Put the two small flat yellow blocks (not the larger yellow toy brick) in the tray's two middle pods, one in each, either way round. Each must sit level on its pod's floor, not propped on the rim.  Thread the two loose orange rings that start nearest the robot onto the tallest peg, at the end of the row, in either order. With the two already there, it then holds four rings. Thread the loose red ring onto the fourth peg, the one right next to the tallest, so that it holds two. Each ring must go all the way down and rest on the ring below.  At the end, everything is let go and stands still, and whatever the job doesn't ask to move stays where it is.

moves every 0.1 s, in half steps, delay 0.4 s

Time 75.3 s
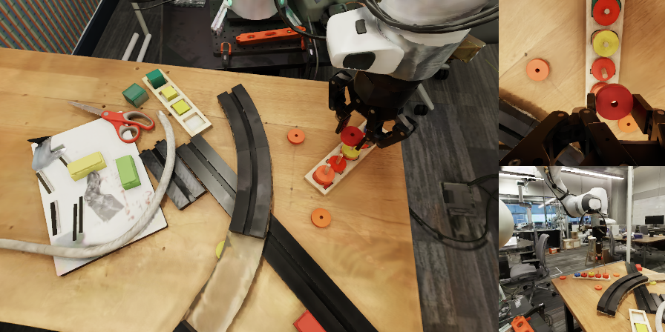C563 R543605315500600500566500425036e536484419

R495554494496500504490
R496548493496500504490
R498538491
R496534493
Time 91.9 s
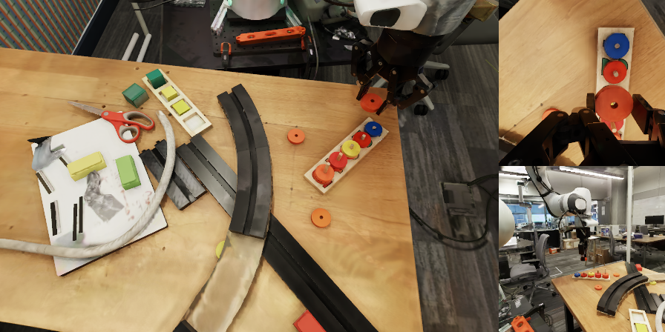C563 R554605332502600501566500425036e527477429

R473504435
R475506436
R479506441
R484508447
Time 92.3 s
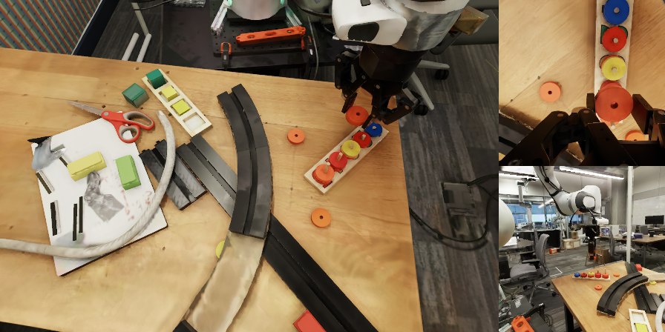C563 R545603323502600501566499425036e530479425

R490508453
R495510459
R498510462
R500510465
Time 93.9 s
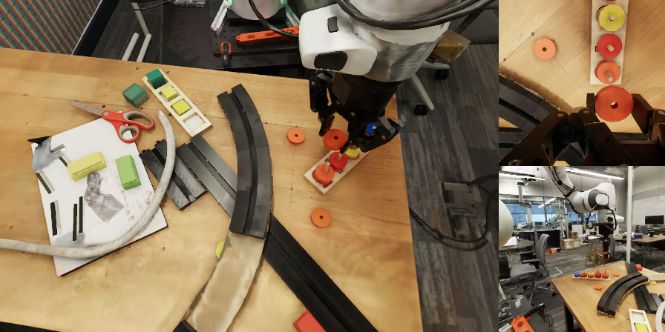C563 R535602311501600501566500425036e534483418

R500500497
hold
R500496503
R500496503
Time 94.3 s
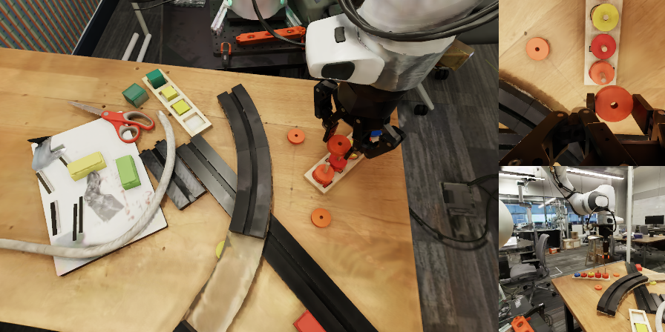C563 R536604309500600500566500425036e536485416

R501496504
R501496504
R501496504
R501496504
R501496504
R501498504
R501498504
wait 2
R500502503
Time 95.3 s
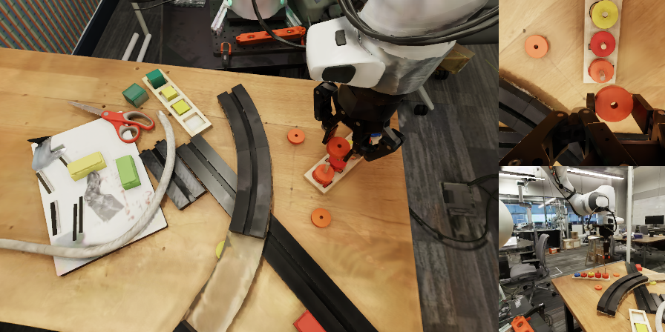C563 R536603309500600500566500425036e536485416

R498502504
R498502504
hold
hold
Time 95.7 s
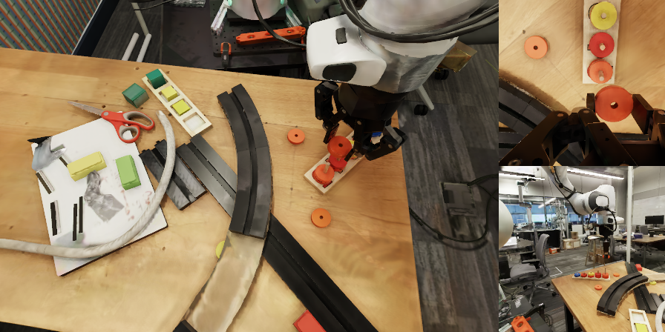C563 R537603309500600500566500425036e536485416

hold
hold
hold
R501518501
R503534506
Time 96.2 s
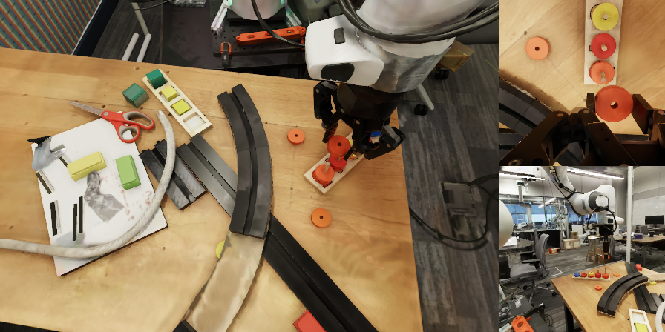C563 R536603309500600501566500425036e536485416

R503550506
R503560500
R498552491
R494550487
R492546483
R492538483
R492536483
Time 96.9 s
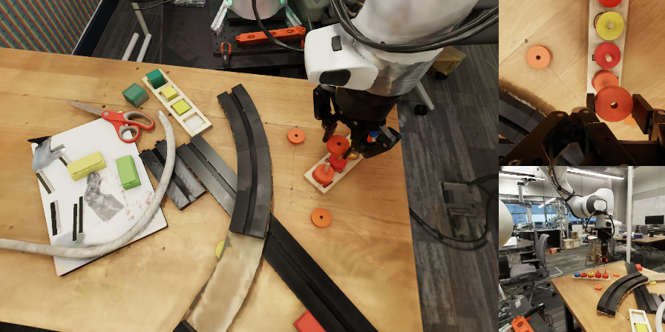C563 R538608312501600502567500425036e536485416

R492534483
R494530484
R494528484
R494524484
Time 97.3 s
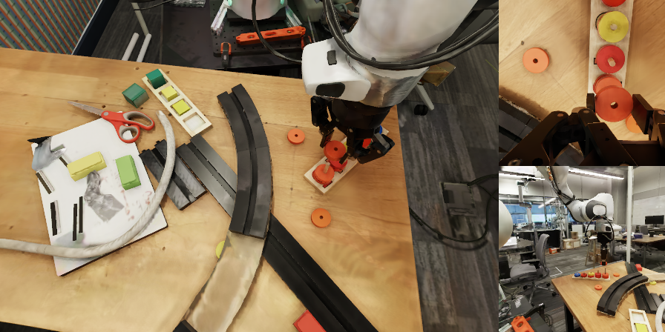C563 R538613312501600502567500425036e538487414

R494522484
R494520484
R494520484
R494520484
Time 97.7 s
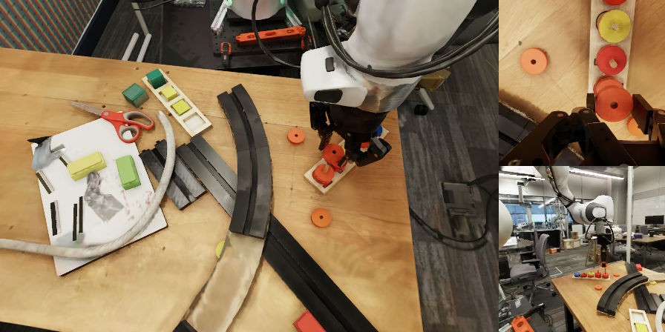C563 R538615312501600502567500425036e539488413

R491518484
R491518484
R492518485
R494518484
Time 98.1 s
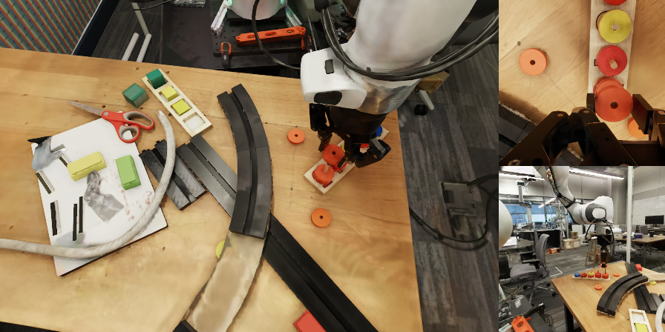C563 R538616312501600502567500426036e539488413

R495518486
R496514490
R499508490
R502502490
R502498490
R502500490
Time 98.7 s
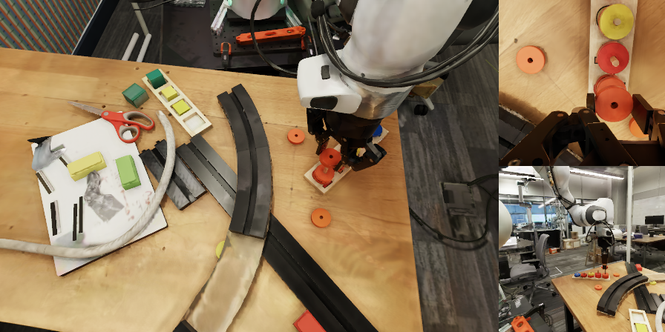C563 R536618311500600501566500425036e540490412

R503500492
R502502493
R502504496
R500504497
R500506500
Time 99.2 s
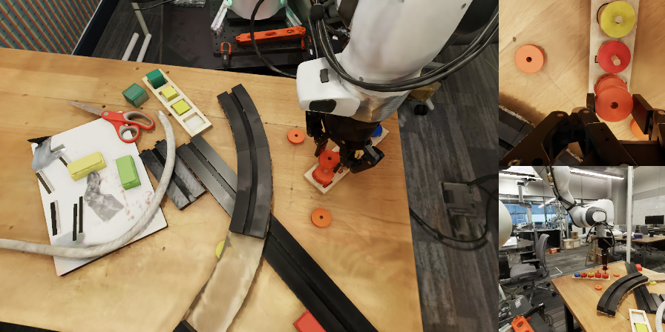C563 R537619311500600500566500425036e541490411

hold
hold
hold
hold
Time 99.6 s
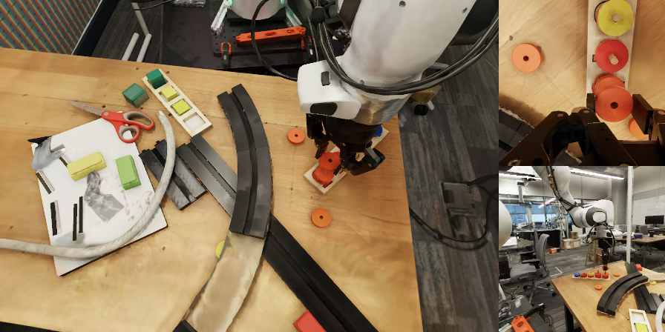C563 R537619310500600500566500425036e541491411

hold
R501502499
R501506499
R501510499
R500514500
R499516499
R499516499
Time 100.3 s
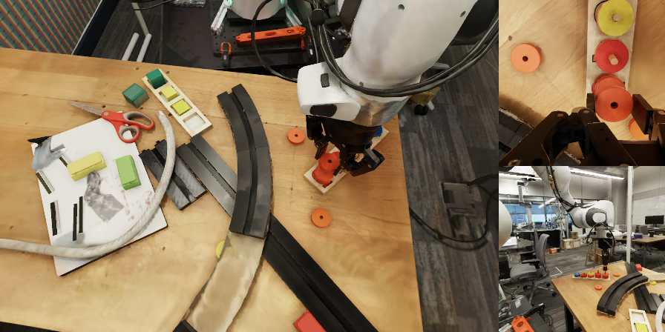C563 R537620310500600500566500425036e541491410

R500516497
R500514497
R500514497
R500514497
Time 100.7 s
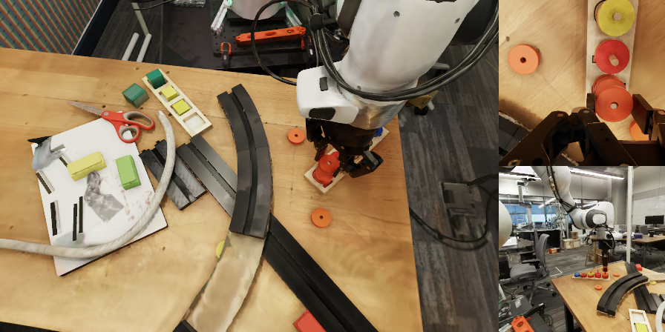C563 R537622310500600500566500425036e542492410

R500514497
R500514497
R499510499499500501520
R499508499499500501520
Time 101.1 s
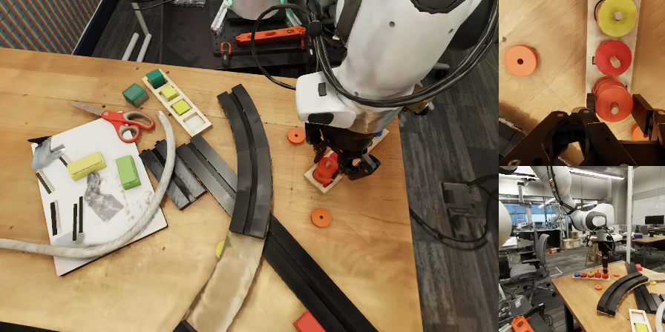C563 R537624310500600500566500425036e543493409

R500504500500500500520
R500502500500500500513
hold
hold
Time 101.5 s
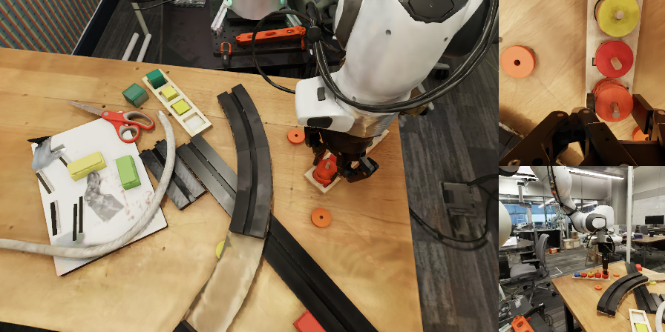C563 R537626310500600500566500425043e543494408

hold
hold
R500478500
R500454500
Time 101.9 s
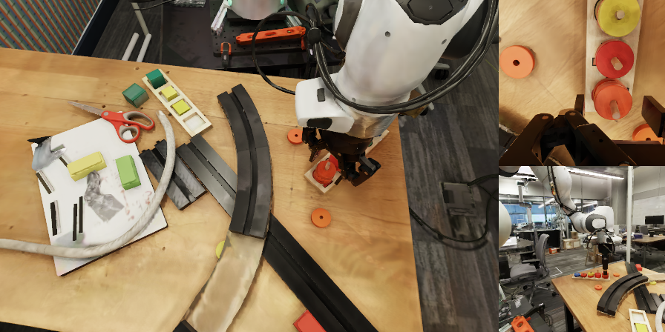C563 R537626310500600500566500425056e543494408

R495420513
R490392528
R481398563504504499500
R476420595504506499500
R470448613506508497500
R470476627507508496500
R470492627504508496500
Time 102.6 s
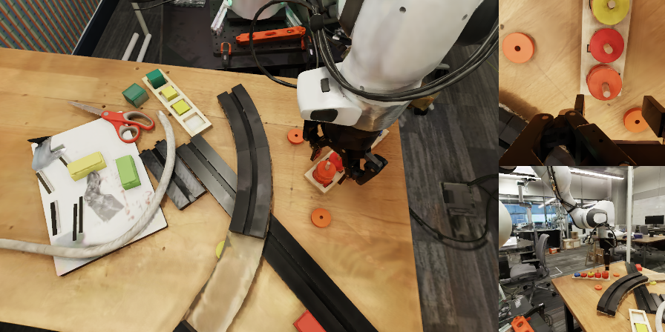C563 R536615307499600497568499426056e540490412

R475500615504506496500
R481514604503506494500
R490522590503506494500
R491528576502506496500
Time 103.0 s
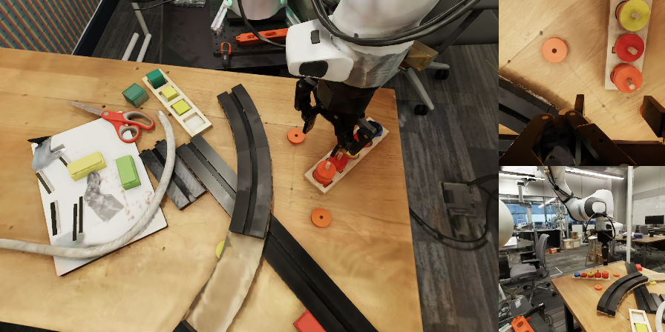C563 R530609319498600499566501425056e533482420

R494524562502506496500
R499524547
R503522533
R505522523
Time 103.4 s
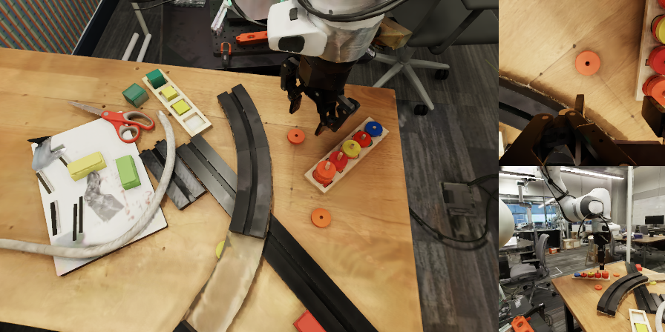C563 R526612329499600500565501424056e525478425

R508524517
R505526514
R498528513
R495528513
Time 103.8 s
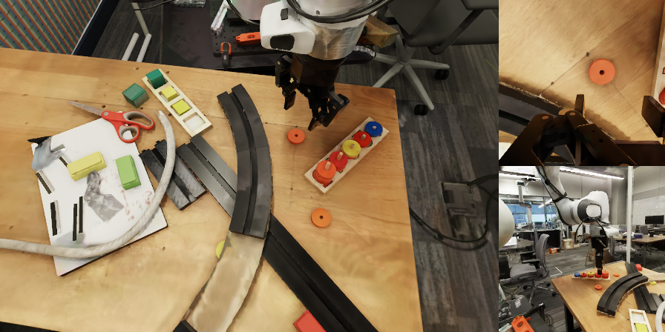C563 R525615333499600500564500423056e524477426

R494522511
R497516511
R497512511
R498508510
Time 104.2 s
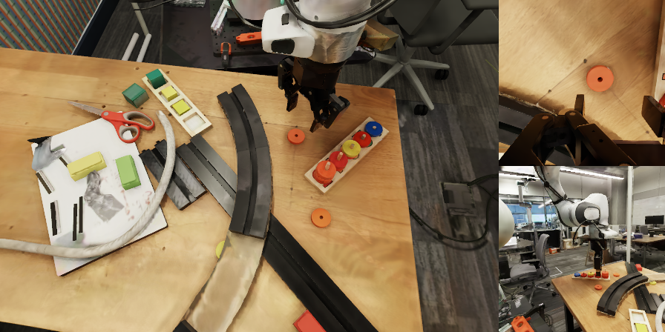C563 R526617333501600500564499423056e526478425

R498506510
R498506510
R498506510
R500506508
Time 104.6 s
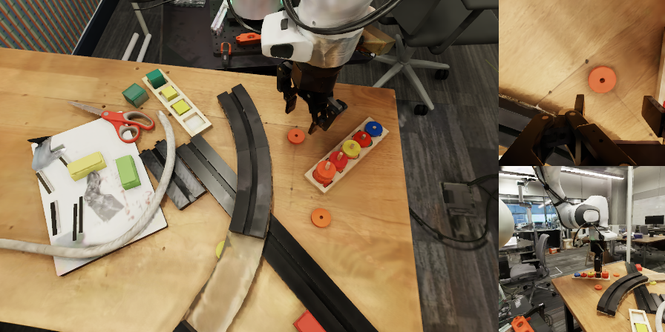C563 R526619333500600500564500423056e527479424

R500504506
hold
hold
hold
hold
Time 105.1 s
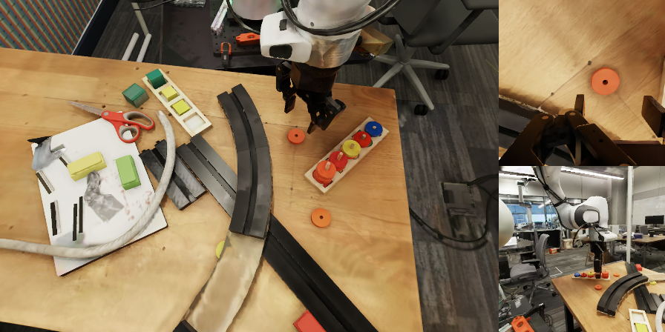C563 R526619334500600500564500423056e527479424

R503514500
R503530500
R500546500
R494554500
R493544498
R493540495
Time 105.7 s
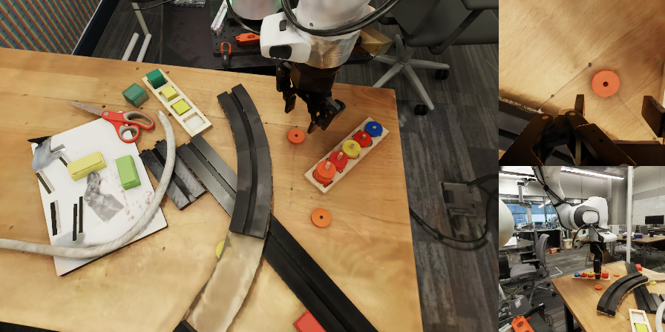C563 R526621334501600500563499423056e528479423

R496532493
R498526491
R499522490
R501520489
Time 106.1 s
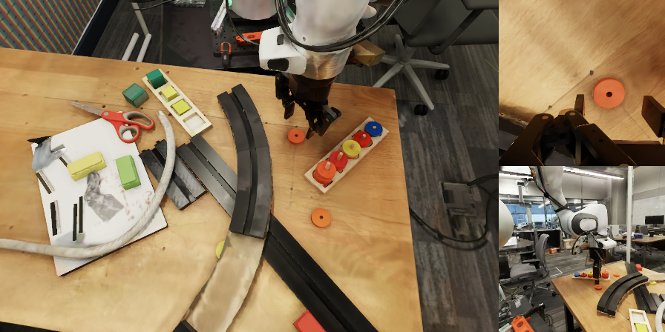C563 R526627335501600500563500423056e532482420

R502520487
R502520487
R499520487
R499514487
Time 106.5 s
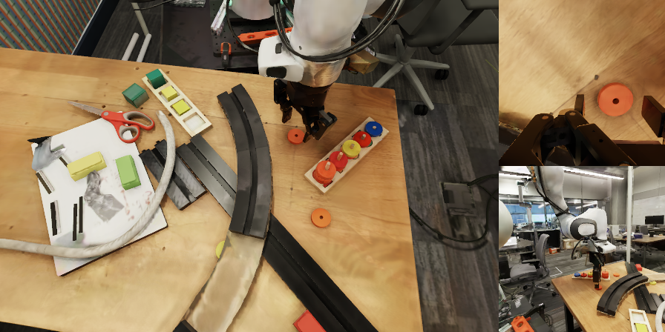C563 R526631336501600500563500423056e534484417

R499508487
R502502487
R502500487
R503500489
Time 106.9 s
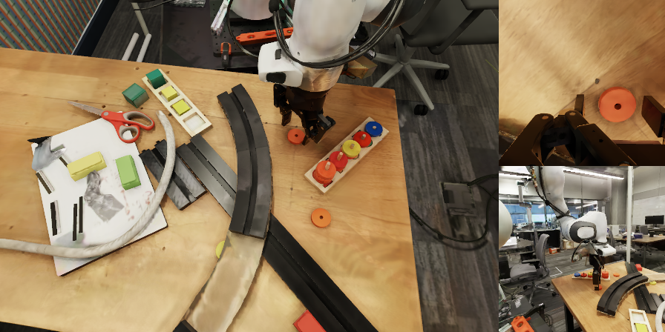C563 R526634336501600500563500423056e536485416

R503502494
R501502499
hold
hold
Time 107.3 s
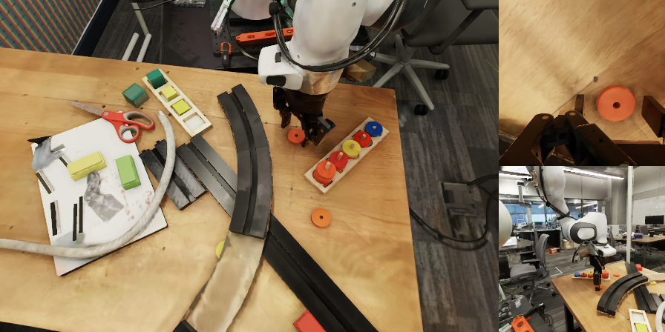C563 R526634334500600500564500423056e536486415

hold
R501498504
hold
hold
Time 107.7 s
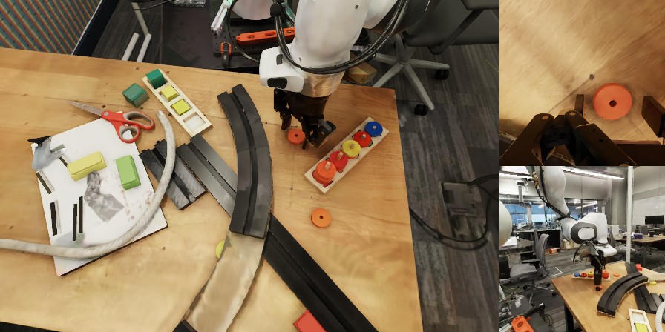C563 R526635334500600500564500423056e537486415

hold
hold
hold
R500498500500500500460
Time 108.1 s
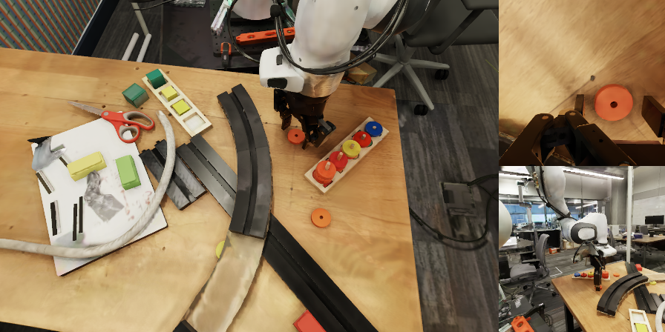C563 R526635334500600500564500423056e537487415

R500498500500500500460
R500498500500500500460
R500498500500500500460
R500498500500500500464
R499498501500500500464
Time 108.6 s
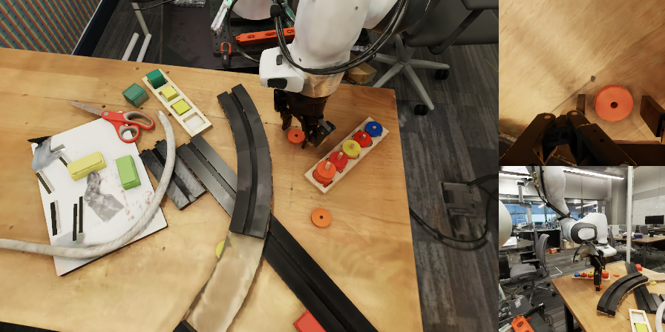C563 R526635334500600500564500423043e537487415

R500498500500500500464
hold
hold
hold
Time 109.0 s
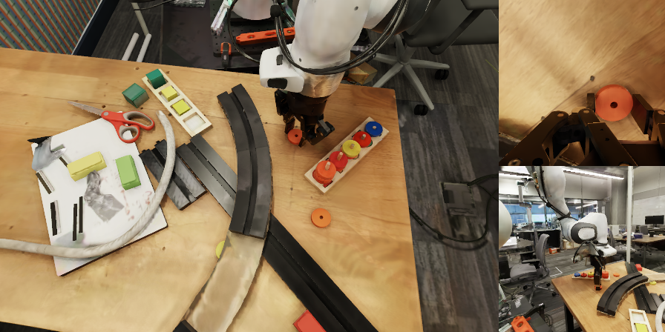C563 R526635334500600500564500423036e537486415

hold
R500490500
R501482501
R501468501
R503456503
R506426503
R508398506
R520382490499502499490
R532378473499500496490
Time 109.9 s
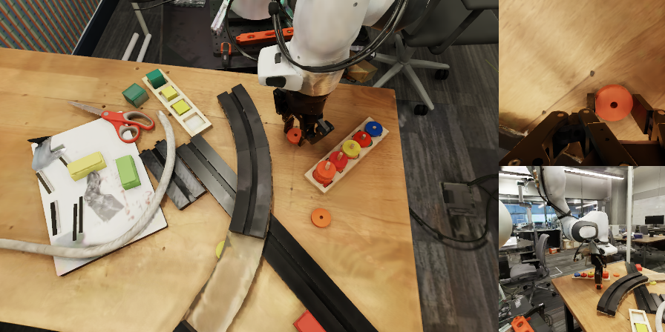C563 R525632333500600500564500424036e535485417

R542400454
R543422437
R537448437
R531468436500502506490
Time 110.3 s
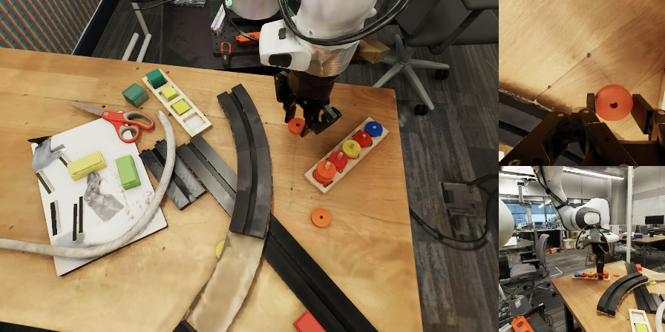C563 R525617331499600500566501425036e529480423

R527486438501502507490
R525496442501502507490
R521504449500500508490
R518508454501500507490
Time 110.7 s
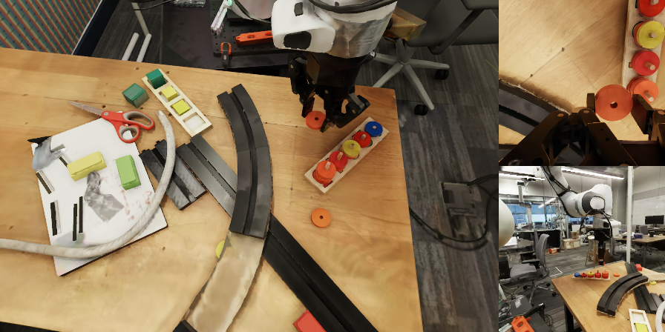C563 R530606324503600500566498425036e525478425

R518510460
R516510464
R516510467
R516510470
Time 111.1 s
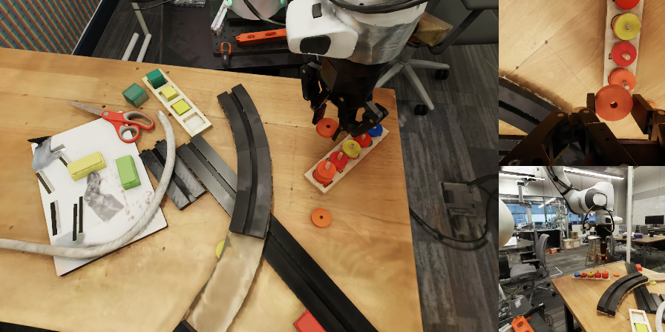C563 R533602317502600500566499425036e530480422

R517510471
R517510471
R514512477
R511514482
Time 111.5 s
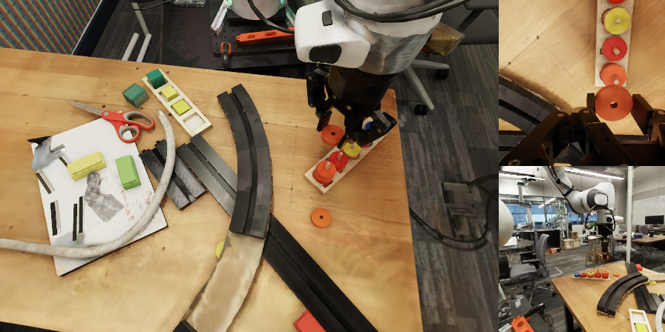C563 R534602313501600500566500424036e533482420

R511516488
R510516491
R509514492
R506510495
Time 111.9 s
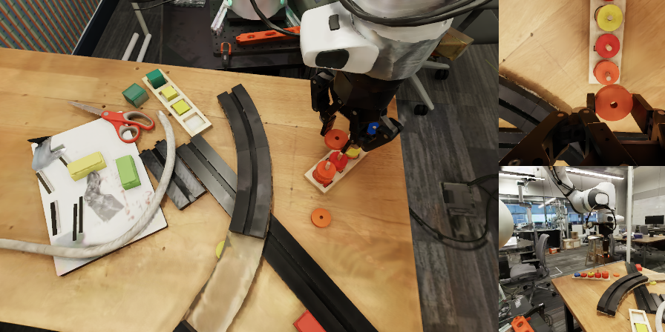C563 R535601311501600500566500424036e534483418

R502504496
hold
hold
R500496500
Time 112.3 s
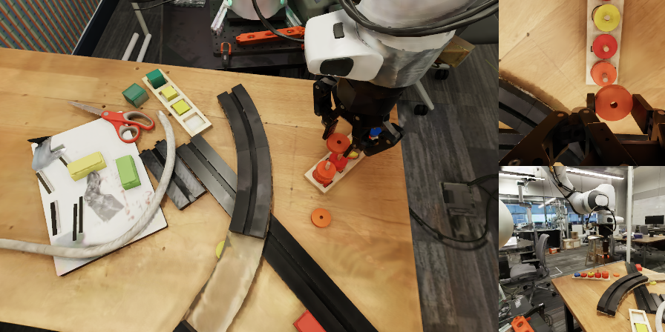C563 R536603310500600501566501425036e536485417

R501496501
R503498503
R503498503
R501498504
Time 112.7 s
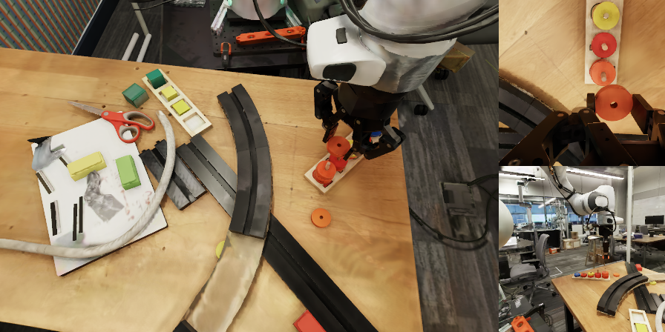C563 R536603309499600501566501425036e537485416

R501498504
R501498504
R503516506
R502532509
R502550509
R497562506
R492554500
R489552494496498504490
R488546492496498504490
R490538492496500504490
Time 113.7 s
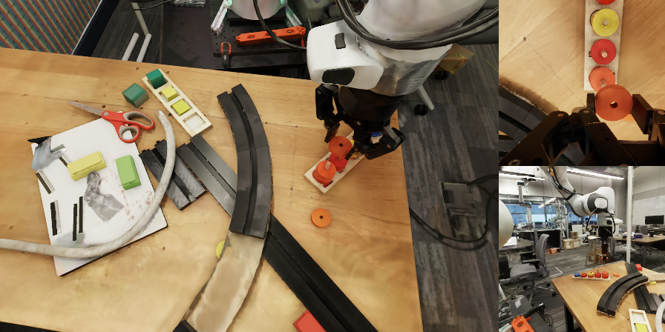C563 R538607311502600502566500425036e537486416

R489534494496500504490
R490532492496500504490
R490528492496500504490
R489526494496500504490
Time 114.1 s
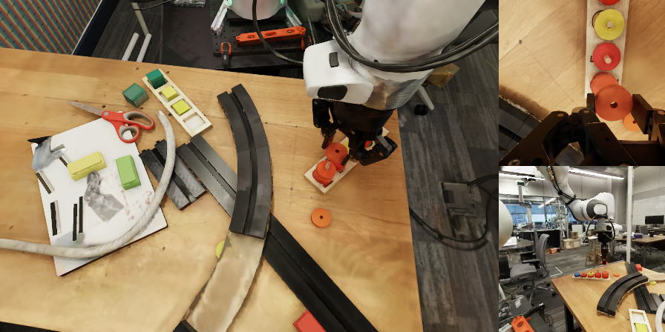C563 R538612311502600502567501425036e539488414

R489522494496500504490
R489520494
R489518494
R489516494
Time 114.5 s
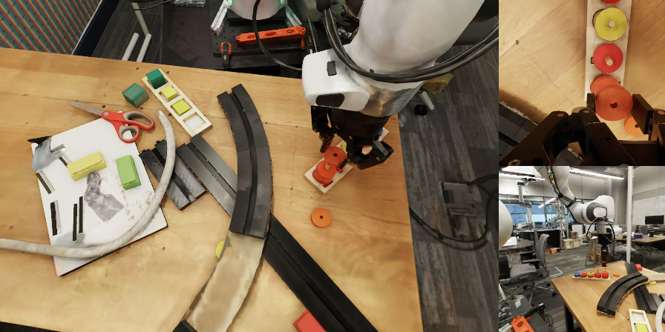C563 R538615311501600502567501426036e540489413

R489516494
R490516495
R492514497
R496512498
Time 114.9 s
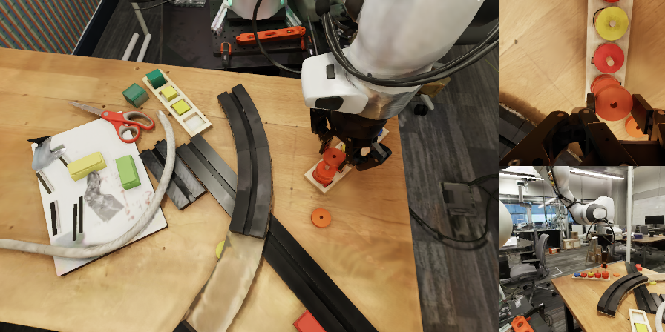C563 R538616311501600502567501426036e541490412

R499506499
R499502499
R500500500
hold
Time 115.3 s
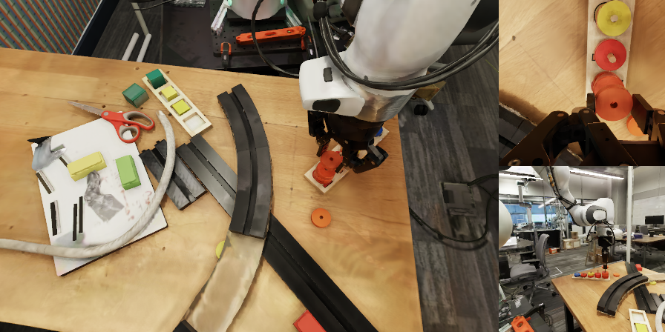C563 R537618310500600501567501425036e541490412

R500500500
R500502500
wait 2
R501504501
R503504500
R500506500
R500508500
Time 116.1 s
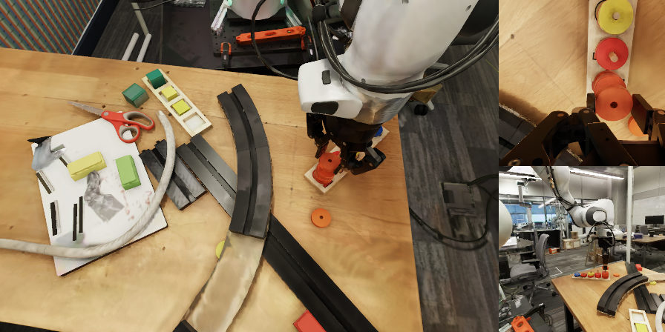C563 R537619310500600500567500425036e542491411

R499506499
R499504499
hold
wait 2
R500504500
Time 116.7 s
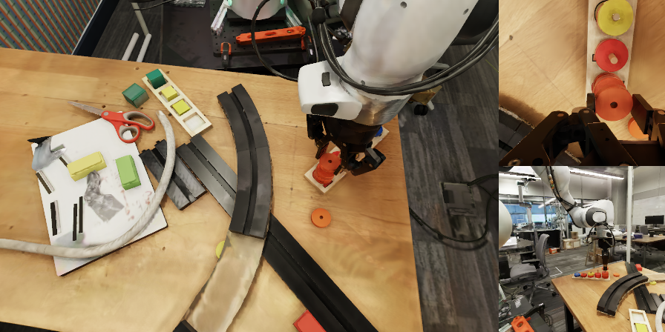C563 R537619310500600500567500425036e542491411

R500508500
R500512500
R499512499
R499514499
R500512497
R500512497
R500512497
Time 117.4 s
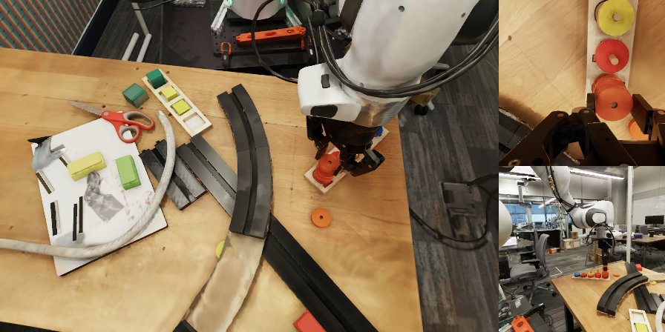C563 R537621310500600500567500425036e542492410

R500510497500500500520
R500508497500500500520
R500504497500500500520
R502500496500500500513
